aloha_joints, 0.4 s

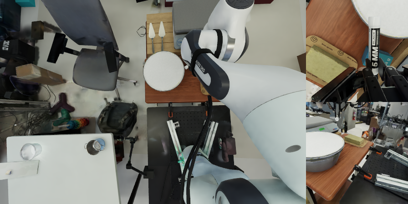R joints 14 11 -13 -117 4 129 49, 585 15 220, 1 2 -100, 77 63 2, 16. Camera 298 204 844, 8 8 -99, 0 -100 -8
[0.241, 0.194, -0.229, -2.046, 0.066, 2.255, 0.859, 0.18]

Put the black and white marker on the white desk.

[0.316, 0.062, -0.167, -2.187, -0.007, 2.251, 0.861, 0.00]
